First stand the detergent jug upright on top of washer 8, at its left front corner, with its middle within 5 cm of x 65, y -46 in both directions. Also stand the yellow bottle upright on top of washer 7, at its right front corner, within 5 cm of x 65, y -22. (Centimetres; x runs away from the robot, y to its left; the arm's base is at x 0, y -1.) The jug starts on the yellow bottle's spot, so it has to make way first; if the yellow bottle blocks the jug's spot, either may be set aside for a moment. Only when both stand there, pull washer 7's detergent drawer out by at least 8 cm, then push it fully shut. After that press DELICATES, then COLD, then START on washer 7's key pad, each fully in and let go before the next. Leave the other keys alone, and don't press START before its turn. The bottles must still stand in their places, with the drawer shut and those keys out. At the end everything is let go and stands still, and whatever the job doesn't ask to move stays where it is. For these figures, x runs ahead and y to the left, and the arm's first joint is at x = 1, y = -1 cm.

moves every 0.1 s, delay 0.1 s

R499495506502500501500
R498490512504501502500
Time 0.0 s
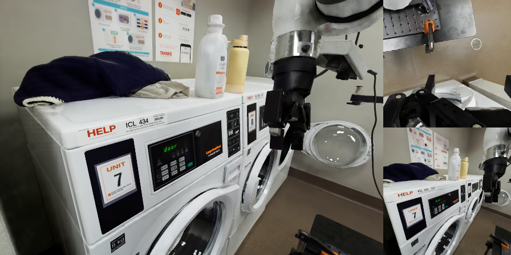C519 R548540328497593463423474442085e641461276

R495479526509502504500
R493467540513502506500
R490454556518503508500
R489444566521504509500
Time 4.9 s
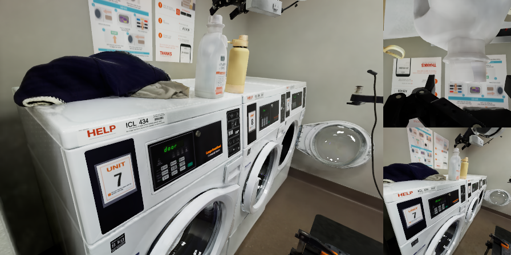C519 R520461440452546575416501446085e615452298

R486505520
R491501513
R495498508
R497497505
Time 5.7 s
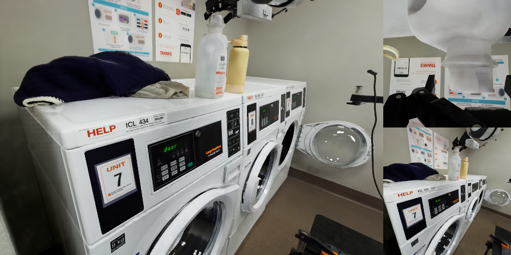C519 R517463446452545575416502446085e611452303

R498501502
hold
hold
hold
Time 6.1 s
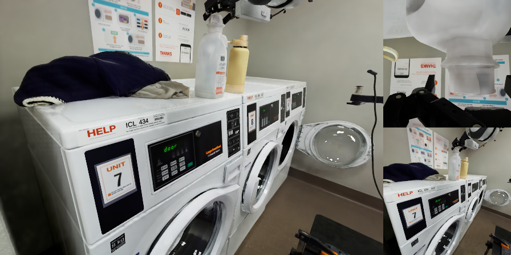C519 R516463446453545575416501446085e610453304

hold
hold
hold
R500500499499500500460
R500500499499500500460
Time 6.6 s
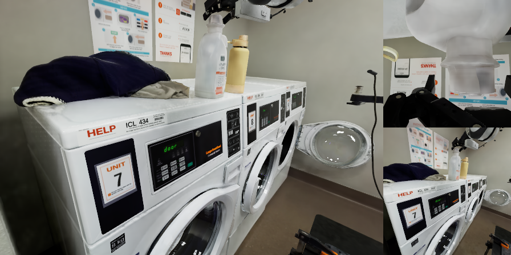C519 R516463446453545575416501447083e610453304

R500500499499500500460
R500501499500500500460
R500501499500500500460
R500501499500500500460
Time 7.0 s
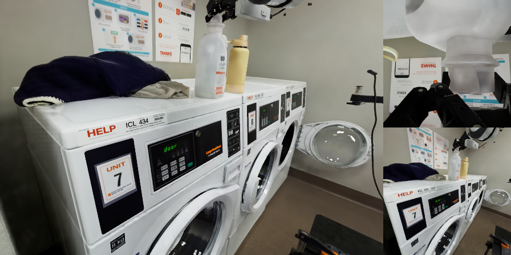C519 R516463446452545575415500447052e610453304

R500501499500500500460
R500501499500500500460
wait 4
R500493499
R500486499
R500478499
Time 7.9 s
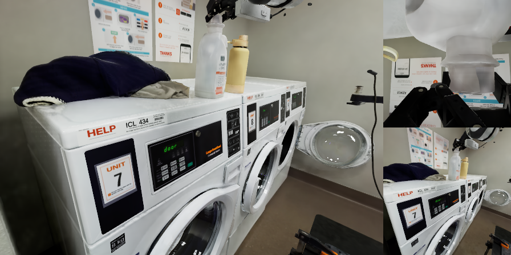C519 R516463446452545575415500447052e610453304

R500471499
R500471499
R499473499
R498478499
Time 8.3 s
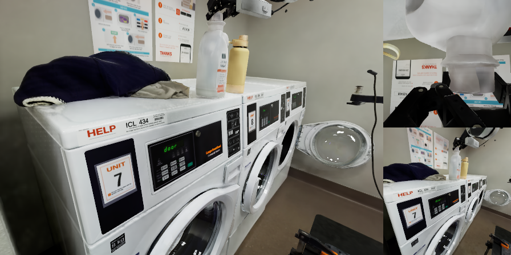C519 R517460446453547575415500447052e610453304

R498481499
R498485500
R499490500
R499495500
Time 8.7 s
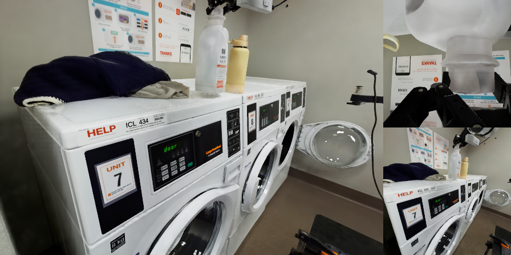C519 R516456446453545575415500447052e610453304

hold
hold
hold
hold
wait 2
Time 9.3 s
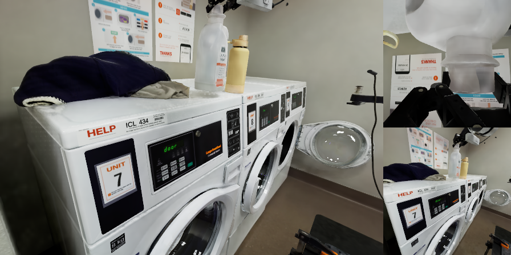C519 R516455446452545575415500447052e610453304

hold
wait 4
R497500506
R493499511
R484498523
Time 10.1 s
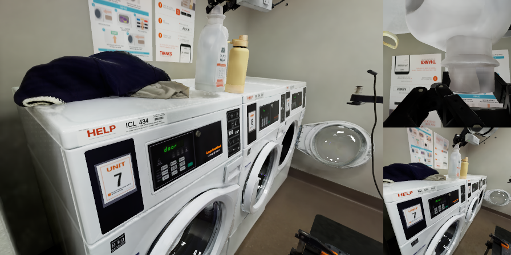C519 R516456446452545575416500447052e609453305

R475497533
R465496546500499500490
R457496556
R454496561
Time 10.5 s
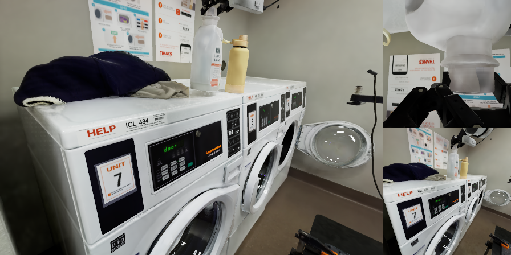C519 R510456453452546575416500446052e604454312

R453495562
R462503551
R472510539
R484513525
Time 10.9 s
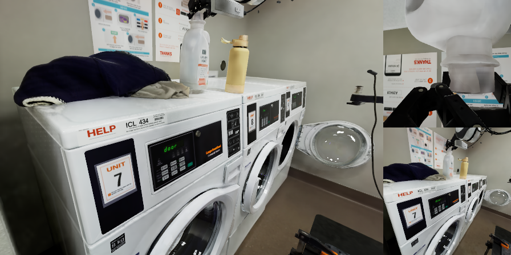C519 R498458468451546574416500445052e593460326

R493511514
R498506508
R501506504
R502506504
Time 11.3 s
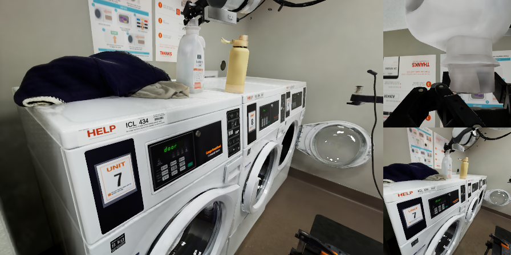C519 R495462472451547574416500445052e589463331

R502506504
R503506503
R503506503
R503506503
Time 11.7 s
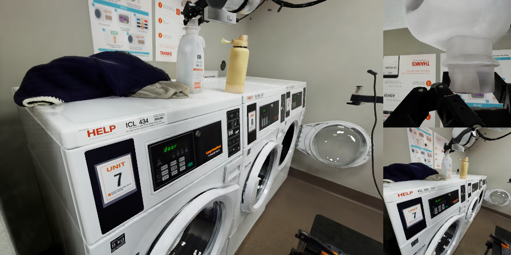C519 R494462472451546574416500445052e589463331

R503506502
R503506501
R502506500
R502506500
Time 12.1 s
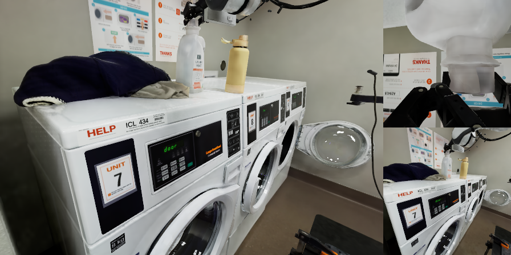C519 R495462473451544575416500445052e589463331

R502506500
R502506500
R502506500
R502506500
R502506500499500499533
R502506500499500499533
R502506500499500499533
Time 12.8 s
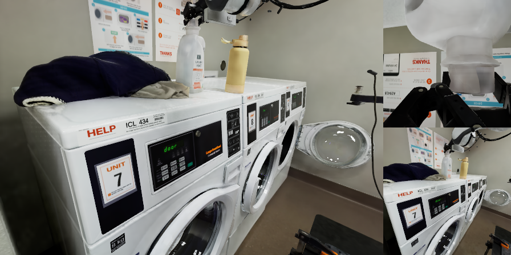C519 R495462473451545575416500445056e589463331

R502502499499500500525
R500496499500499500516
R496495496500499501506
R495494495
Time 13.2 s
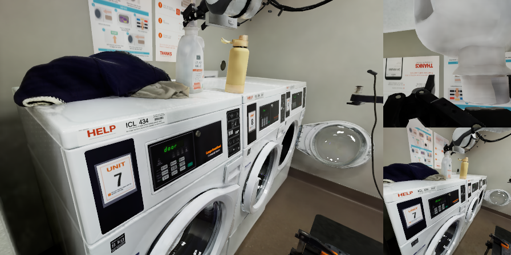C519 R496465474452546575416500446085e589463331

R495493495
R496493496
R498494497
R500495499
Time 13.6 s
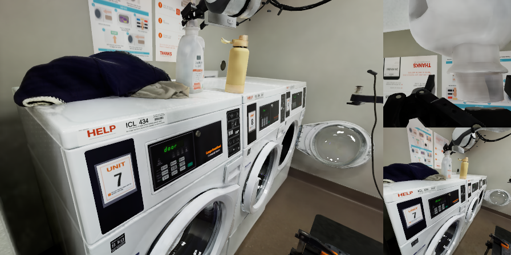C519 R495464473451546575416500446085e589463331

R501498501
hold
R504496497
R507493492
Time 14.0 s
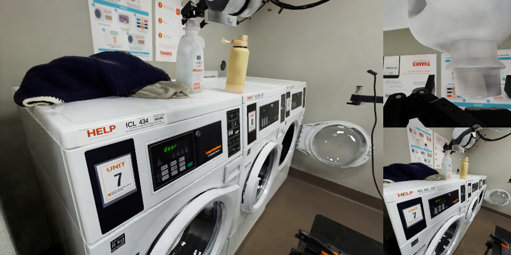C519 R495463472451545575416499445085e589462330

R515484481
R522478470
R538480467499502499500
R552484468499504498500
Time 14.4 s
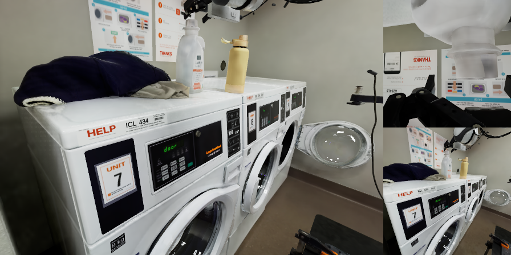C519 R498457469451544575416499445085e592460327

R570497480498507498500
R583509493498510497500
R591518503498512497500
R592522508499513498500
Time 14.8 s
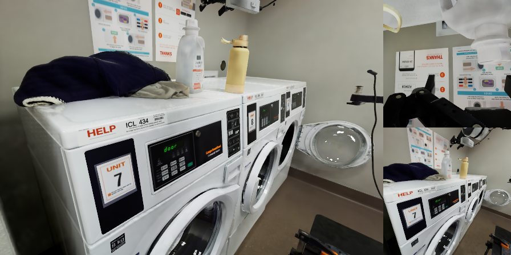C519 R516453465455544578413499451085e601456318

R589522509500512499500
R586519509501512499500
R576517507501511499500
R567514506501510499500
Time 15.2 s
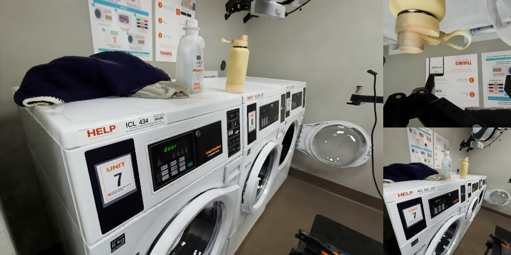C519 R543457470466546582407499462085e607454312

R550511504501507500500
R537508502501505500500
R521506501502503500500
R511504500
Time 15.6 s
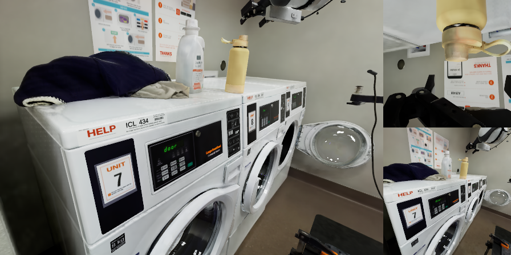C519 R558460472472547584405499469085e611453310

R505503499
R504503500
R504502500
R504502500
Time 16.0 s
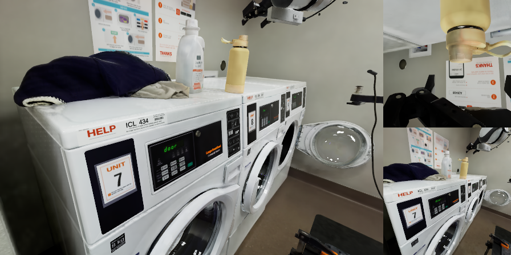C519 R559460471473546584405499470085e611453309

R503502500
R502502499
hold
hold
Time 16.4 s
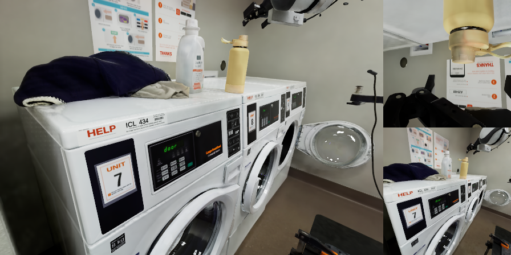C519 R560461472473545585405501470085e611453309

hold
hold
hold
hold
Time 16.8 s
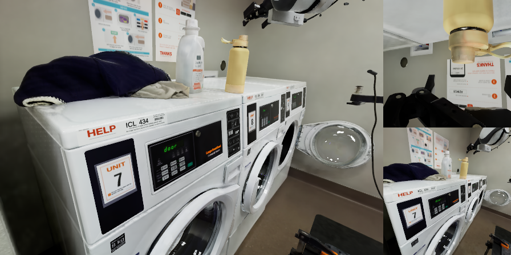C519 R560461471473545585405500470085e612453308

hold
hold
hold
R498503507500502500489
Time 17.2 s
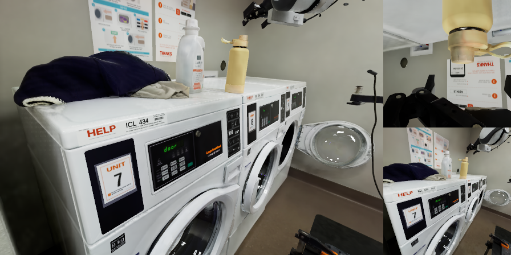C519 R560461471473545585405500470085e612453308

R497506512500505500489
R493513524500509500492
R490518535500511500500
R489518542500510500500
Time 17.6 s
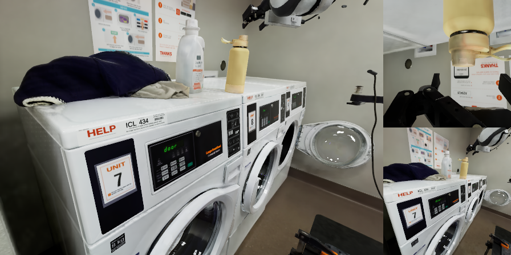C519 R560463472478546586403500475073e611453310

R489515546501508500500
R492510544501505500500
R494506540501503500500
R496501531
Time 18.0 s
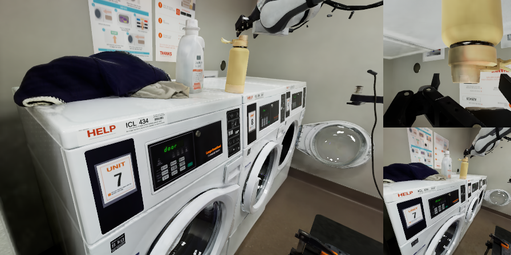C519 R557470481484547587402500482074e606455317

R497497523
R498495516
R498494513
R499495511
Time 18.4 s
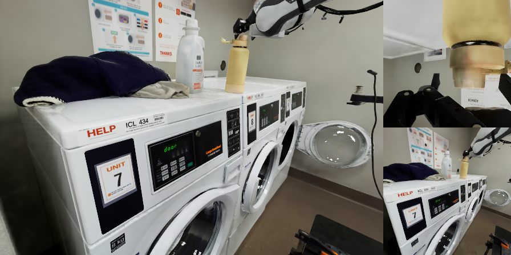C519 R556471485485546587402501482074e604456321

R499497510
R498500507
R498501504
hold
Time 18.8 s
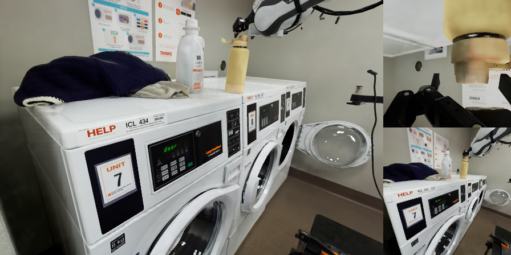C519 R556470487485545588401500483074e604457323

hold
R501499498
R501500498
R501500497
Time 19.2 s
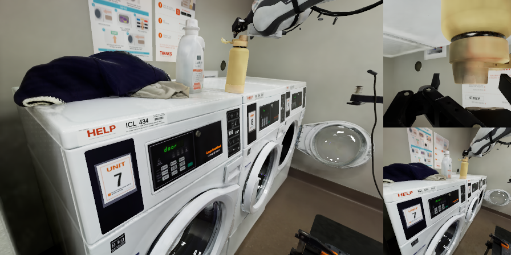C519 R556470488485545588401500483074e603457324

R501501497
R501501497
R501501497
R501501497
R501501497
R501500497
R501500498
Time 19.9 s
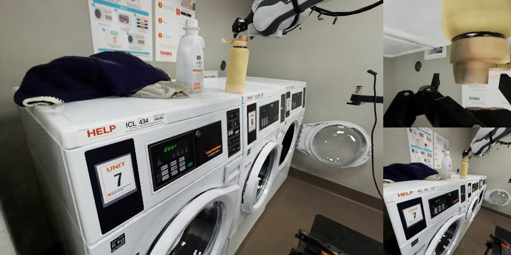C519 R556470488485546588401500483074e603457324

R501500498
R501500498
R500501498
R500501498
R500502499
R500502499
R500502499500500500460
R500501499500500500460
